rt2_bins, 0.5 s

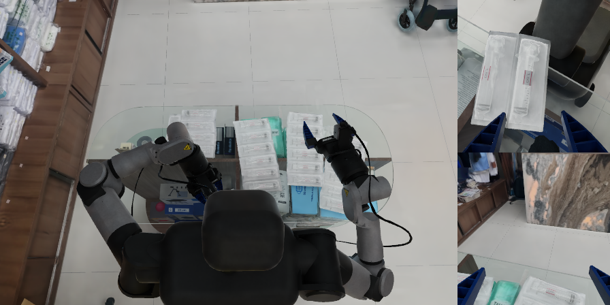R 436 -317 212, 92 26 -28, 27 -96 -2, 102. L 208 56 76, -52 -32 -79, -53 85 1, 53. Camera 14 -9 1178, 31 0 -95, -2 -100 -1

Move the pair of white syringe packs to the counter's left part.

0 128 128 128 128 128 128 0 121 120 124 126 129 105 140
